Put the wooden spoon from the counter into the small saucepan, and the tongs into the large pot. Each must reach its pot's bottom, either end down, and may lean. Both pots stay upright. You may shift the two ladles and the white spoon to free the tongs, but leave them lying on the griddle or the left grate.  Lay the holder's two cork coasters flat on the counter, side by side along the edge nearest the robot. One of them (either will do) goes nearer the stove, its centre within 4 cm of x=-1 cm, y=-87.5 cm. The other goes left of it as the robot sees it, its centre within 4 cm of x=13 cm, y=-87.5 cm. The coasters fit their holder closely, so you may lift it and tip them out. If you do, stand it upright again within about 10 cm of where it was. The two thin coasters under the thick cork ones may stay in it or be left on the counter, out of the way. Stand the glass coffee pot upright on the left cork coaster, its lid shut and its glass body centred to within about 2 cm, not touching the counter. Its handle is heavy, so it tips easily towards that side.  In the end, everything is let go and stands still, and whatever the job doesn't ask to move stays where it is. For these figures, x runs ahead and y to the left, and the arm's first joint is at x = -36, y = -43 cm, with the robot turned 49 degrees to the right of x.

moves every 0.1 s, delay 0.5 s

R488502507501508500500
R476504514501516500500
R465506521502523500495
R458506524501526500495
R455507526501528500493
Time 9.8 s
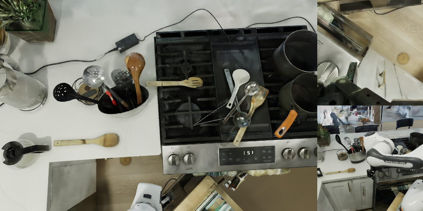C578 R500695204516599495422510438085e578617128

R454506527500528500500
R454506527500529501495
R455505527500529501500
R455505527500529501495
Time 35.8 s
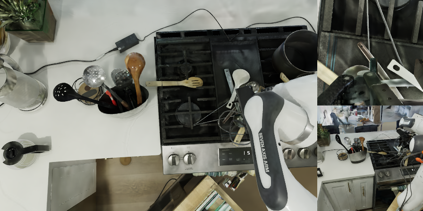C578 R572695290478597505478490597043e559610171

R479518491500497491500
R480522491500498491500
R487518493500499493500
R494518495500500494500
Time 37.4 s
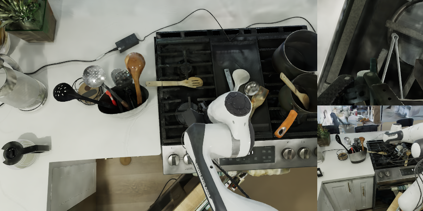C578 R547714280496600500457499590043e557609166

R512499509501504496500
R512499508501504497500
R512499508500504497500
R511499507500503497500
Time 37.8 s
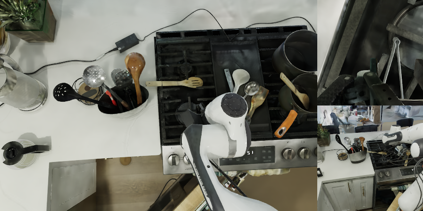C578 R546717279497600499457499590043e557609167

R509499507
R506498506
R503498504
R501499502
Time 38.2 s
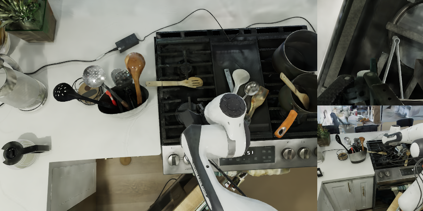C578 R547717280498600500458499591043e556610167

hold
hold
R499499498
R499499498
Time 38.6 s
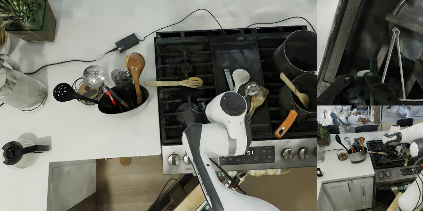C578 R549717281500600500460500591043e556610168

R499499498
R499499497
R500499497
R500499498
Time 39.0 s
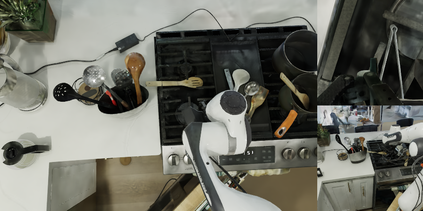C578 R549717282500600500460500591043e556610169

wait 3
R499508499
R499515500
R498520500
R498523501
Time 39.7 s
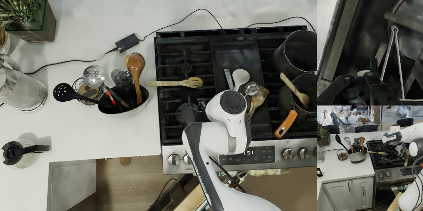C578 R549717282501600500460500591043e556610169

R498522503
R498520503
R497517503502500502500
R497516503502500502500
R496516503502500503500
R496515503502500503500
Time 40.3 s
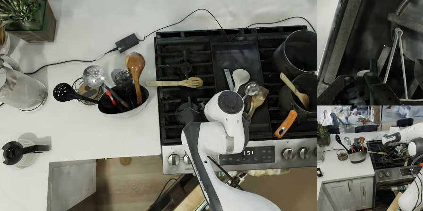C578 R549721281502600498459502591043e555610170

R496512503502500503500
R495510503503500503500
R495508503503500503460
R495507503502500504460
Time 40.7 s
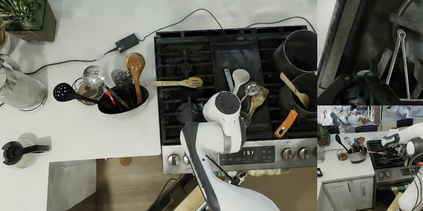C578 R549724281502600498459503591043e554610172

R495506502502500503460
R495506502502500503470
R496506501502500503479
R497506500501499503479
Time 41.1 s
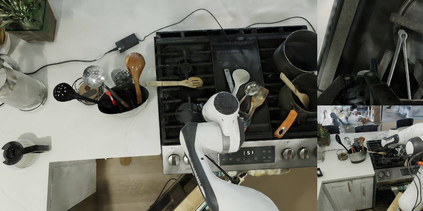C578 R549725281503600498459503591040e554611173

R498506499500499502479
R499506498
R499506498
R499506498
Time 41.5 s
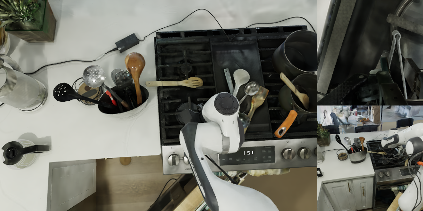C578 R549725282501600500460501592021e554611173

R499506498
R499506498
R499506498
R499506498
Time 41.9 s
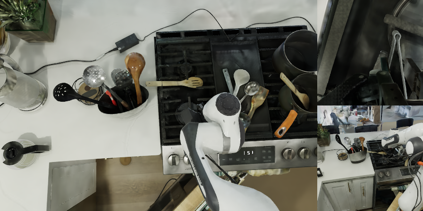C578 R549725282500600500460500592021e554611173

R499506498
R499506498
R499506498
R499506498
R499506498
R497500497499500502490
R496494497498500505490
R492488495497500507490
R488482493496500508490
R482476490494500510490
R476471488494499511490
R473467487494499512490
R471465487494499512490
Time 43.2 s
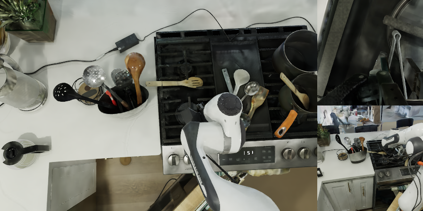C578 R548725282497600500460499592021e554610173

R468461485493499514490
R466458484493499515490
R467455484492499516490
R469453485492499516490
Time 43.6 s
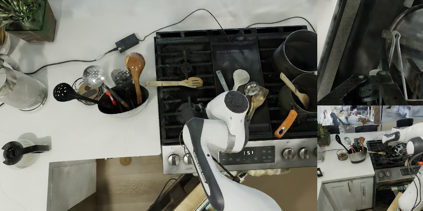C578 R543721280487599495460499592021e555610172

R476445488492499516490
R483437491493499516490
R492430496493499515490
R498427499493499515490
